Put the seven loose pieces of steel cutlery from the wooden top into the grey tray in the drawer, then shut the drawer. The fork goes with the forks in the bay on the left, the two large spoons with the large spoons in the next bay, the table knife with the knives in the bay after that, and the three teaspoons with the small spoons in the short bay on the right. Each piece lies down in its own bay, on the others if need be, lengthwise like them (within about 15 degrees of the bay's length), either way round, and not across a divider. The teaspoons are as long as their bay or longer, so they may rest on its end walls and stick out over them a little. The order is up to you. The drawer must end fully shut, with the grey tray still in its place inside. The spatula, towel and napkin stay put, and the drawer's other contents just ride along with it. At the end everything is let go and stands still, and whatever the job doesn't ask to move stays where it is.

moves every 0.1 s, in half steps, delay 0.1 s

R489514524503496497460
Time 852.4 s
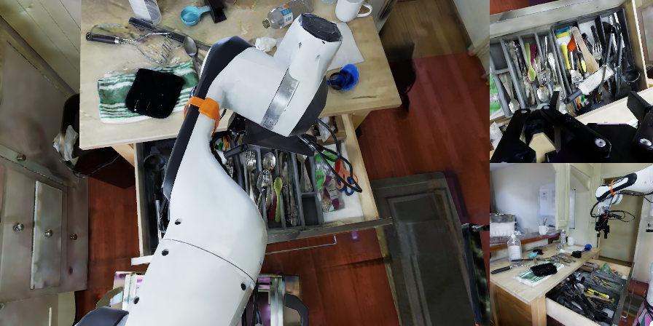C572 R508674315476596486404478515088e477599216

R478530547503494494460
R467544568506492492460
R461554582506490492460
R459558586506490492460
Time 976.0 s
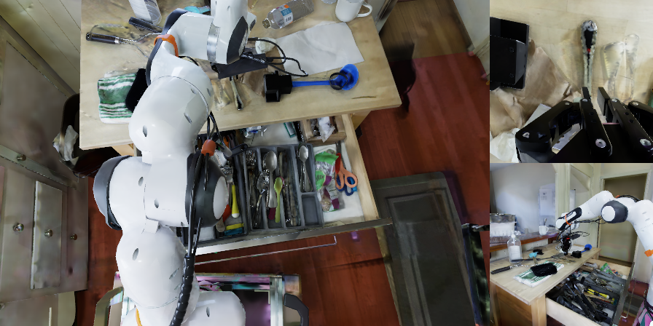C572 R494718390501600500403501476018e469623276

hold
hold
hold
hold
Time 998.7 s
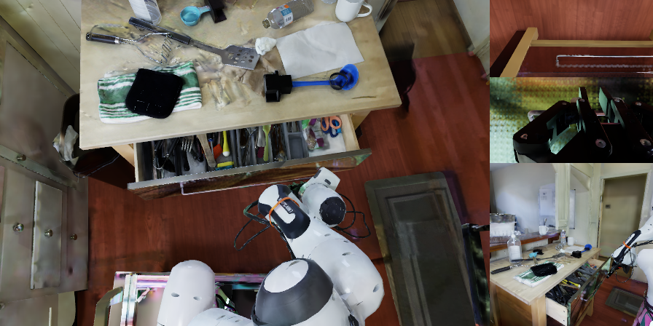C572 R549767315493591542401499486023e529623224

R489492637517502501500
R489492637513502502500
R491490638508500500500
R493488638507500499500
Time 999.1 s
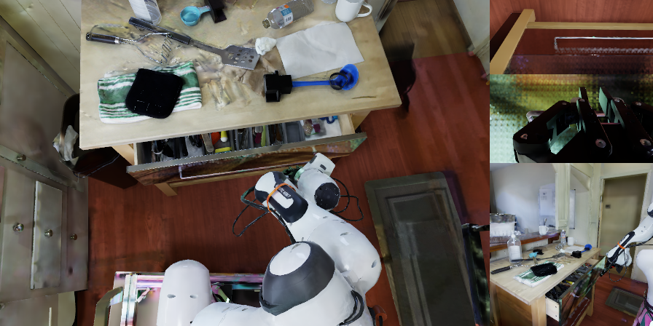C572 R546767330492588547401499486023e532628232

R493486638507502499500
R495486631
R498486607
R500486595
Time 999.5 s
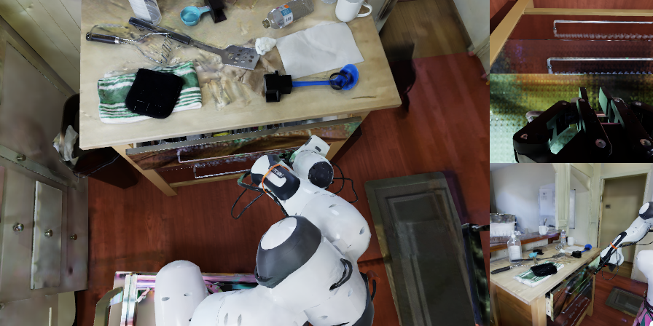C572 R544767345493587548401500486023e531631242

R502488582
R505488571
R507488564
R509488557
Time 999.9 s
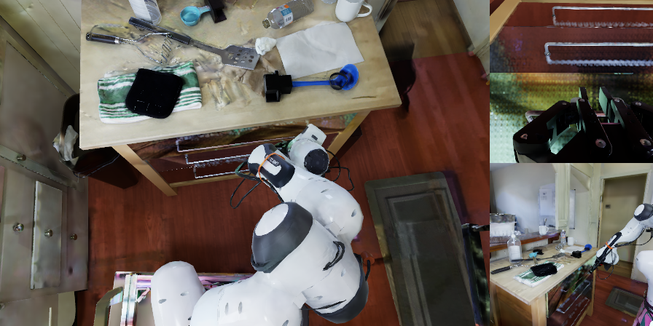C572 R542767354493587549401500486023e530633248

R507488553
R508488550
R508486550
R508484550
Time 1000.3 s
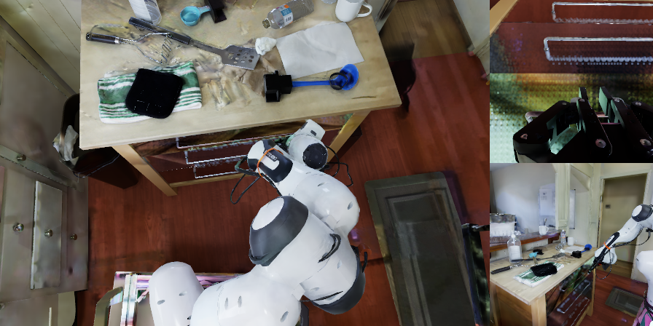C572 R542767357493587549401500486023e529634251

R506484551
R508482547
R506482543
R508480539
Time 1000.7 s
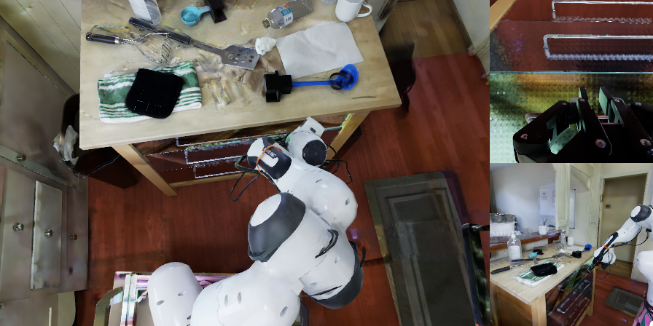C572 R542768359493587549401500486023e529634252

R508480539
R508480539
R508480539
R508478539
R508478539
R508474509
R508470479
R510468461
R512442435
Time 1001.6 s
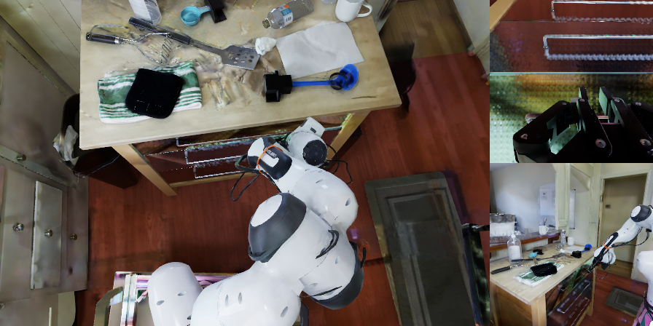C572 R542767358492587549401498487023e529633250

R511422414
R511390417500496494500
R509372421497494494500
R503402441495494494500
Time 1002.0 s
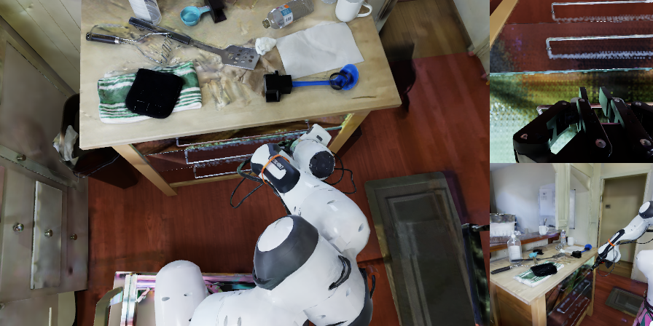C572 R544758351492585552401497489023e530629241

R498440453492492494500
R495476467492494494500
R491492478494494497500
R494496484496496498500
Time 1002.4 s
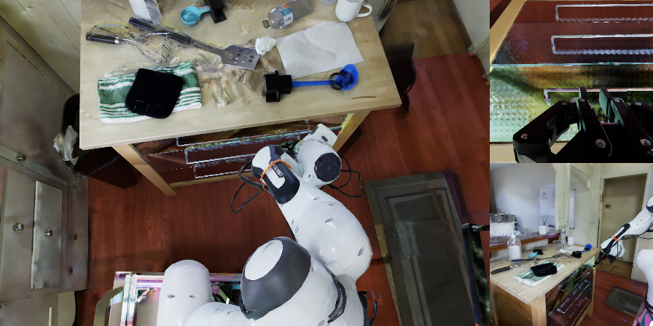C572 R545749346493586551401499488023e525621233

R498494489
R501492489
R502494490
R502496493
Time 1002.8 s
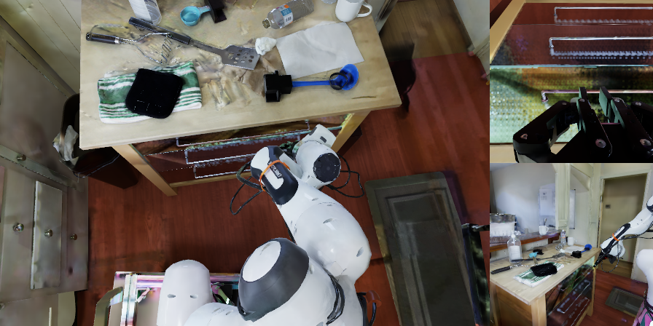C572 R544748345493586550401500487023e524620232

hold
hold
hold
hold
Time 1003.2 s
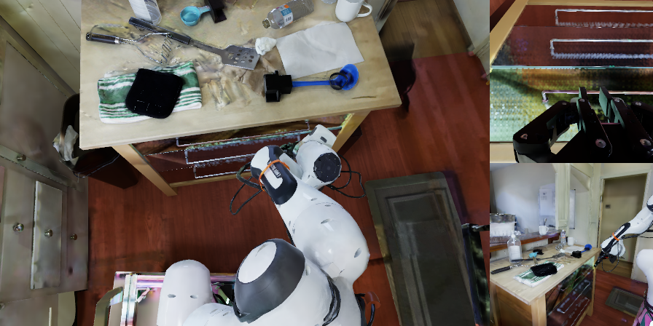C572 R544748344493587550401500486023e523619232

hold
hold
hold
hold
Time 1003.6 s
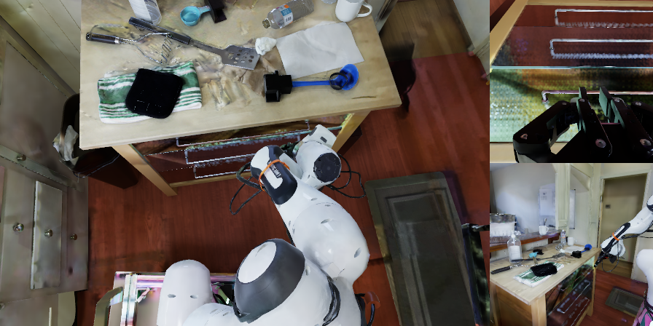C572 R544748344493587550401500486023e523619232

hold
hold
hold
hold
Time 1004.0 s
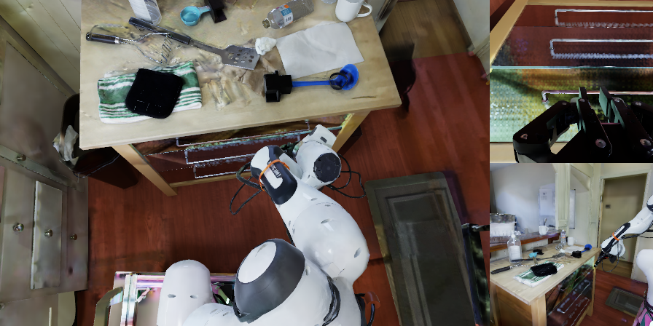C572 R544748344493587550401500486023e523619232

hold
hold
hold
hold
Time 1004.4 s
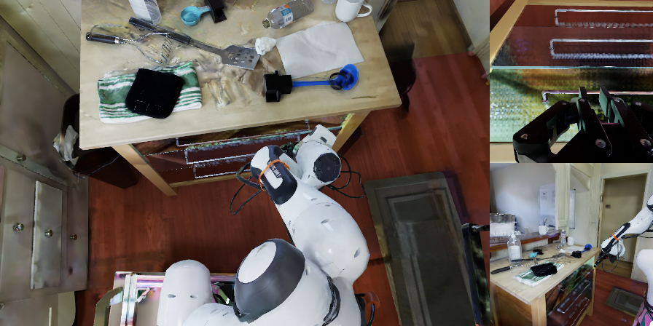C572 R544748344493587550401500486023e523619232

hold
hold
hold
R501498504
R503498503
R503498503
R503498503
done
